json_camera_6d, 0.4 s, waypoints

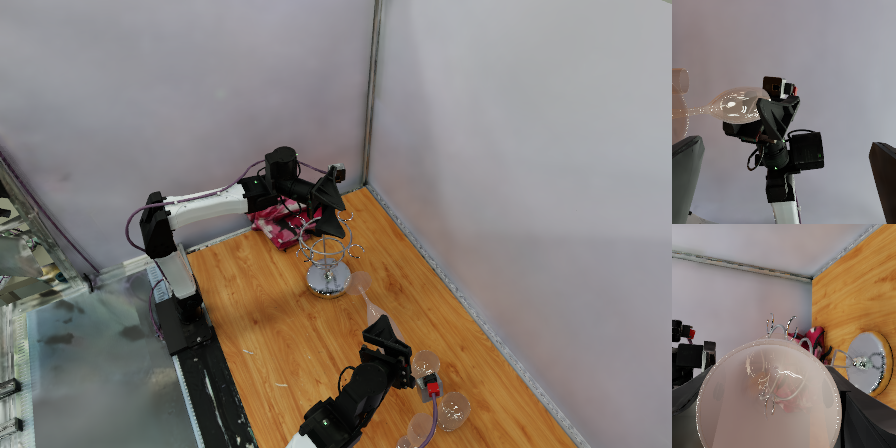R 106 222 878, 55 -53 65, 18 83 52, 54. L 12 -12 993, 89 35 -29, 1 -64 -76, 92. Camera 1174, 0 -65 -76
{"right": {"position": [0.106, 0.222, 0.878], "rotation": [0.814, 0.166, -0.556, 0.185, 0.834, 0.520], "gripper": 0.054}, "left": {"position": [0.012, -0.012, 0.993], "rotation": [0.453, -0.678, 0.578, 0.011, -0.645, -0.764], "gripper": 0.092}}

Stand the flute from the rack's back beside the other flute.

{"right": {"position": [0.115, 0.278, 0.926], "rotation": [0.734, -0.354, -0.580, 0.455, 0.890, 0.033], "gripper": 0.014}, "left": {"position": [-0.002, -0.022, 0.990], "rotation": [0.465, -0.674, 0.575, 0.022, -0.640, -0.768], "gripper": 0.093}}
